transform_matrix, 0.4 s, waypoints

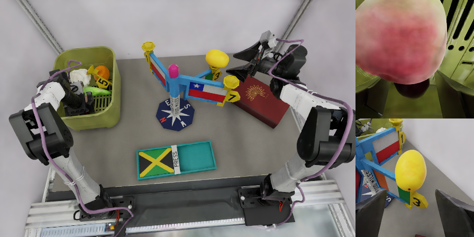R 468 -216 267, 49 87 1, 87 -49 0, 83. L 400 434 41, 19 0 -98, 18 -98 4, 73. Camera -33 32 816, 45 -3 -89, -7 -100 -1
right matrix: -0.008 0.872 0.489 0.468 -0.007 -0.489 0.872 -0.216 1.000 0.003 0.010 0.267; gripper: 0.083
left matrix: 0.965 0.179 0.193 0.400 0.183 -0.983 -0.001 0.434 0.189 0.036 -0.981 0.041; gripper: 0.073

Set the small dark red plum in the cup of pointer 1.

right matrix: -0.008 0.868 0.496 0.468 -0.006 -0.496 0.868 -0.216 1.000 0.004 0.009 0.267
left matrix: 0.965 0.179 0.192 0.398 0.181 -0.983 0.005 0.434 0.189 0.030 -0.981 0.041; gripper: 0.032
